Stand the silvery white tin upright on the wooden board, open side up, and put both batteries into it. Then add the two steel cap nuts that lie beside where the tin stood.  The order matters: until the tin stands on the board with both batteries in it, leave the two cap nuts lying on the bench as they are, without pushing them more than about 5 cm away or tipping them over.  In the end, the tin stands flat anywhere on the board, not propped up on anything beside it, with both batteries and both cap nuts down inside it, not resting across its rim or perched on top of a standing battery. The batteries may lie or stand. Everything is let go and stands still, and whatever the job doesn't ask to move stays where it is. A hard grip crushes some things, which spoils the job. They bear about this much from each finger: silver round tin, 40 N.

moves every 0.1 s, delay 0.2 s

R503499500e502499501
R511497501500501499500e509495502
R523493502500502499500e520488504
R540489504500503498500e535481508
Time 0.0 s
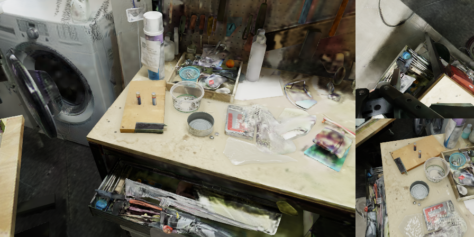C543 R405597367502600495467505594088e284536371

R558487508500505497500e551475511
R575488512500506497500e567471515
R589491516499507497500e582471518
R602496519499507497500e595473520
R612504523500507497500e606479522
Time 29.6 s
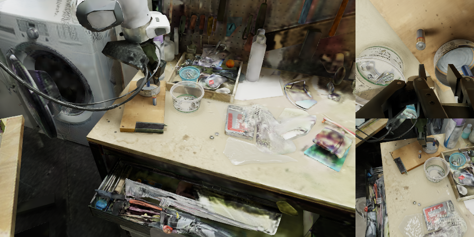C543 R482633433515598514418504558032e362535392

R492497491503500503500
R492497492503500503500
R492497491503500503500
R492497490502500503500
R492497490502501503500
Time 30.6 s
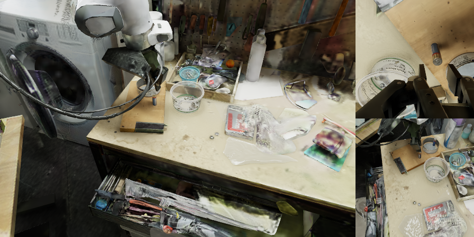C543 R483633425515598514418504558032e362535390

R490496501502500503500
R490496501502500503500
R491497500502500503500
R494497500
R497499500
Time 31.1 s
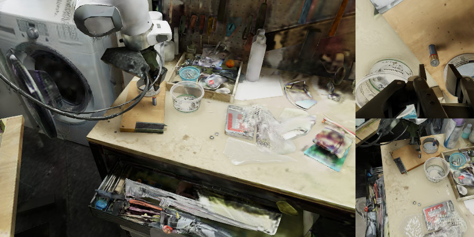C543 R482633425513598515418502558032e362535390

hold
R500501502
R501501502
hold
hold
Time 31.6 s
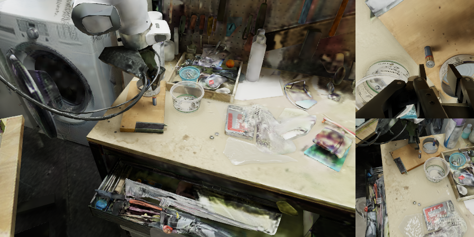C543 R480632425512598516418500558032e361534389

R502501499
R502501499
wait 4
R503510502
R505517503
R506522504
R507521504
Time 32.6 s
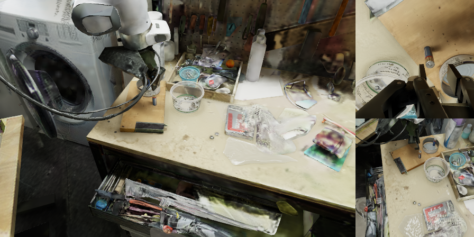C543 R480633425511598516418500558032e361534389

R509519504
R508516504
R508513504
R508512504
R507512504
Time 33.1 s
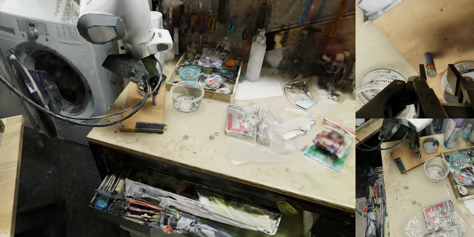C543 R481639426510598516418498558032e364536390

R507512504
R507511504
R506508503
R506506503
R505503502
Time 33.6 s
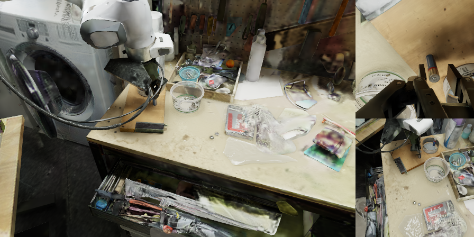C543 R481642426510598517418498558032e366537390

R505502502
R505502502
R505502502
R504503502
R502503502
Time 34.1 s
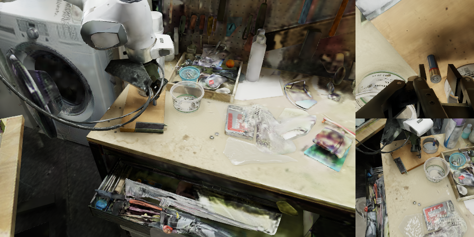C543 R482643426510598517418499558032e367537390

R501502501
hold
hold
R500499498
R500499498
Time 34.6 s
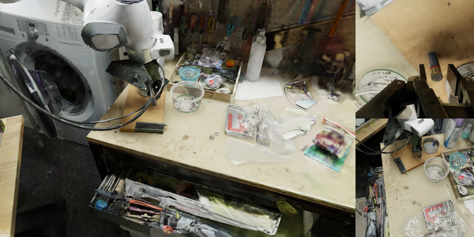C543 R483644427512598517418500558032e367538390

hold
hold
hold
hold
R500499500500500500468
R500499500500500500468
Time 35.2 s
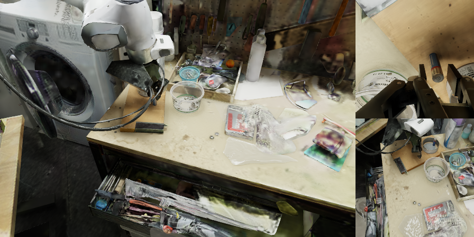C543 R483644427512598517418500558032e367538390

R500499499500500500472
R500499499500500500482
R500499499500500500486
R500498500500500500486
R500489500500500500486
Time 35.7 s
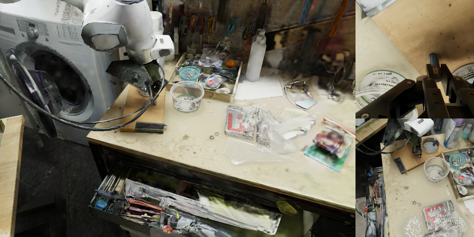C543 R483644427512598517418500558014e367537390

R500479500
R499460502
R497446505
R495452519
R494464532
R494481539499502502490
R494495541499502503490
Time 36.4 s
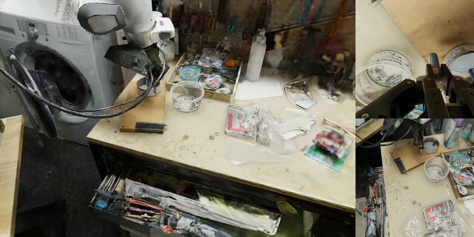C543 R484630429514597518417502556014e363535391

R496501536498503503490
R499504529498503503490
R501505524499503503490
R502505519499503503490
R503504513499503503490
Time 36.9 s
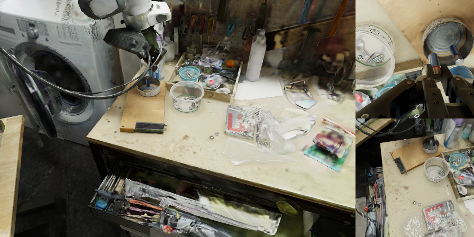C543 R482627443514597518417502556014e362535393

R503506509499503503490
R503508507499503503490
R502511506499503503490
R502512507499503502490
R502512508499503502490
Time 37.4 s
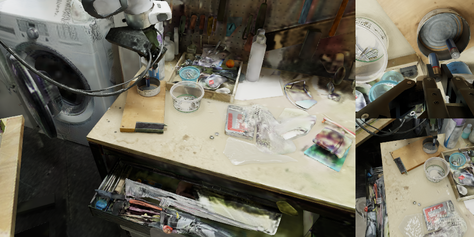C543 R482628447514597518417501556014e364536395

R503510507499503502490
R504507506499503501490
R505505505499503501490
R505504504499503500490
R505503504499503500490
